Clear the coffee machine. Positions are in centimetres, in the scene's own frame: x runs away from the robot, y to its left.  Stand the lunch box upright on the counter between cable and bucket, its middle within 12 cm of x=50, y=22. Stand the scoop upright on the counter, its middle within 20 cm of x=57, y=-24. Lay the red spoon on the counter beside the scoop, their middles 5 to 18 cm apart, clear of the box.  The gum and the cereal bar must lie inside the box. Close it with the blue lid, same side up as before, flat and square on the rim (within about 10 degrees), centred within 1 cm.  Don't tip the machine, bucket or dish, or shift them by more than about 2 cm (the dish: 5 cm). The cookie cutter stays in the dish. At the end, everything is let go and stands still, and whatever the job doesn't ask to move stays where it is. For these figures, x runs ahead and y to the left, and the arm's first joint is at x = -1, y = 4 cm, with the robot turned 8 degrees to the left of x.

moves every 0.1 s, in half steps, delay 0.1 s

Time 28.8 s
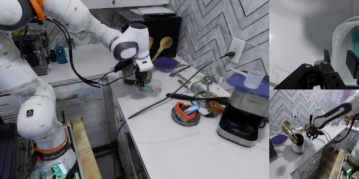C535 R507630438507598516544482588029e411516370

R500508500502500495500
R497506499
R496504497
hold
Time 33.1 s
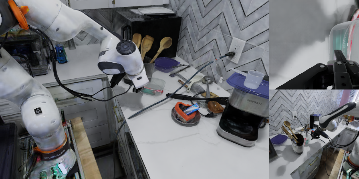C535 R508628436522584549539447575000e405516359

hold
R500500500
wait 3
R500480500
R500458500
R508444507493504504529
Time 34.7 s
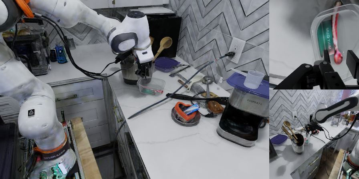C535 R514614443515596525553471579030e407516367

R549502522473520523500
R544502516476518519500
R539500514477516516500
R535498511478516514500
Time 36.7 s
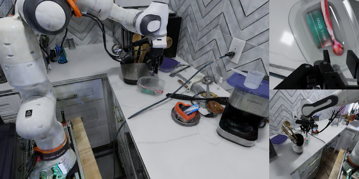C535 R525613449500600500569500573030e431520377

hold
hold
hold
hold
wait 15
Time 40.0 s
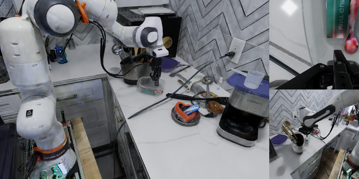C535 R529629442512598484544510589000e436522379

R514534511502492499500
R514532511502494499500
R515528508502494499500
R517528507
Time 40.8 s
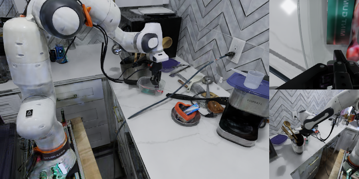C535 R529635442512598483541510590000e438523380

R516516505
R515512508
R515510508
R513510507
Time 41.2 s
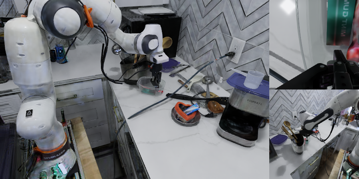C535 R530636442512598484541510591000e439523380

R509508504
R506506504
R504504503
R503504501
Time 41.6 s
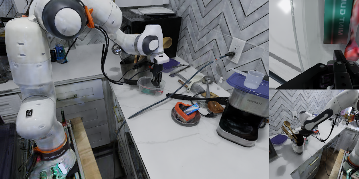C535 R531637442513598485541509591000e440524381

R503504501
R503504501
R500504500
R500504500
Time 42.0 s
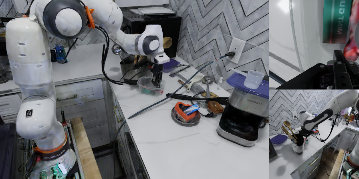C535 R531637443513598485540509591000e440524381

R499504498
R497504499
R489500501505498506500
R480496501513498511500
R465492502520496517500
R453486504523494519500
R434482502518494518500
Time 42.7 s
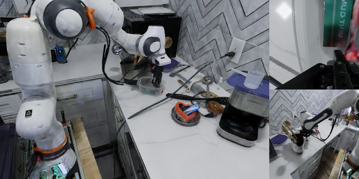C535 R530638443508599490538507592000e440524380

R420480501512492514500
R421480491507494510500
R427480481505496506500
R442480467
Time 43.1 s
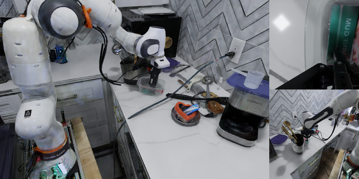C535 R523639443500600495534505594000e438523379

R451480458
R457480452
R458480449
R461480450
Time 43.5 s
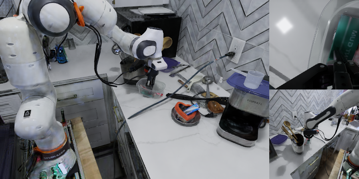C535 R519639438499600495534505594000e434521377

R463480449
R482478469502504495500
R503478487498506492500
R519480502496506488500
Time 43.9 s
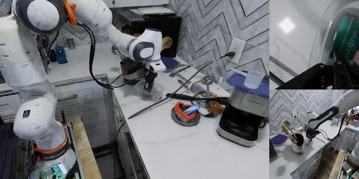C535 R517639432499600494534506594000e430519376

R531482504494508485500
R526484507495508487500
R527488509496508488500
R526490511496510488500
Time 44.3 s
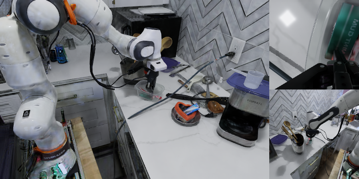C535 R521638431504600492535506594000e430520376

R526490511496510488500
R520490512497508490500
R518490513497508490500
R518488513497508490500
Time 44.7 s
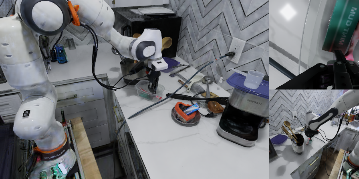C535 R525638431509599489537507593000e432520376

R518488513497508490500
R516488514497508490500
R511488512498506492500
R505488513499506494500
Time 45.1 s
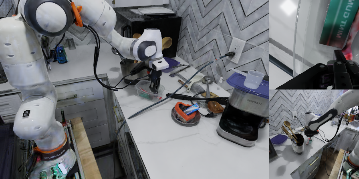C535 R527639431512598486538508592000e433521377

R500488513500506496500
R497486513503506496500
R497486513503504496500
R497486513
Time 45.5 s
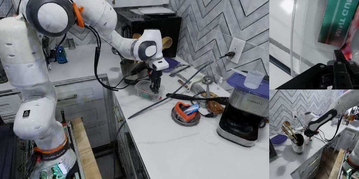C535 R528639432513598486539508592000e434521377

R497486511
R496488506
R496490500
R495494496
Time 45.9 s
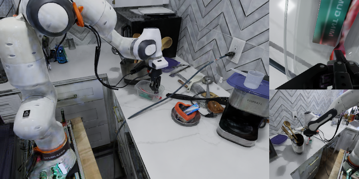C535 R528638433513598487540507591000e434521377

R495496496
R495498494
R493500495
R493502495
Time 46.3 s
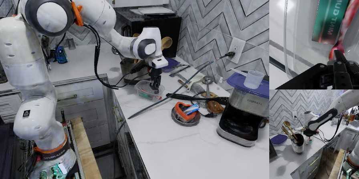C535 R528637433514598487540506591000e433521377

R493502495
R495502496
R496500497
hold
hold
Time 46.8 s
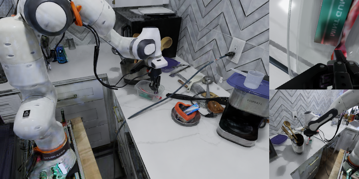C535 R528637433514598487540507591000e433521377

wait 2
R499502494500508500500
R497502490500516500500
R496502484498524501500
R495502478498530501500
R497500477498530501500
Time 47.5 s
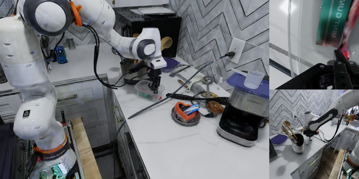C535 R527637432513598486547507588000e433520377

R498500479500528500500
R503504483500520500500
R504508487500514500500
R503512489498508501500
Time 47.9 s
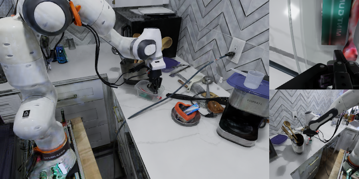C535 R527638429511598484558507581000e433520376

R505516493
R504518495
R507520496
R508522498
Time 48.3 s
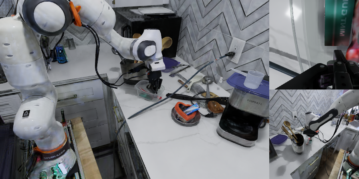C535 R526639428510598484559507580000e433520376

R509524500
R512522501
R514518502
R515514503
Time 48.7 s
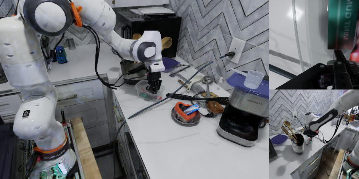C535 R525640428509598483560508580000e433521376

R516512505
R518512504
R517510503
R514508502
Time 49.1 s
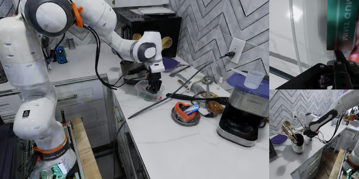C535 R525641428509598483560508580000e434521377

R510504502
R508500503
R504500503
R503500501
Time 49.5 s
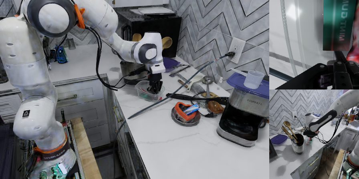C535 R527642428510598483560508580000e435521377

R501500502
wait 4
R500498504504498498500
R504496507507496496500
R506496512512496492500
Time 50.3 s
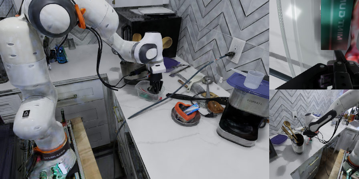C535 R528642429511598484560507580000e435521377

R507496514515496490500
R503498514517498489500
R499498512518498491500
R491484505514498493500
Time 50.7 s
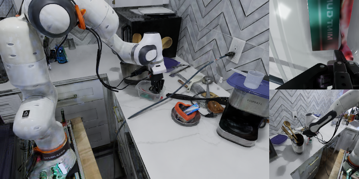C535 R531642432516598490559498581000e435521377

R482472500512498496500
R475468499515496499515
R472466503518494500515
R466472508526490502512
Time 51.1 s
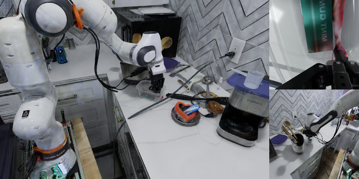C535 R531640434518598497559492580007e434521376

R463476510529488503500
R469482505524488503500
R471484501521490501500
R474486502521490501500
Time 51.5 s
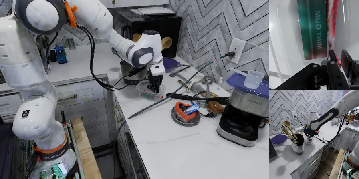C535 R528638438515598510557483580014e430519375

R474486502519490502500
R478494500513492500500
R482500500508494498500
R484506499506496499500
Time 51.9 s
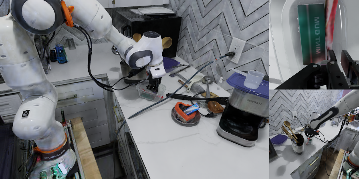C535 R527638439514597518555478581014e428519375

R485504501506496499500
R485502501505496497500
R487500502504496498500
R487498502
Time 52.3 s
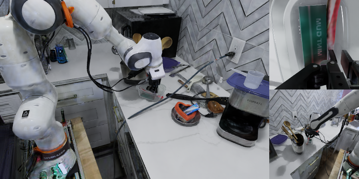C535 R526639439514597519555477580014e428519375

R487496502
R489496501
R490496498
R492496497
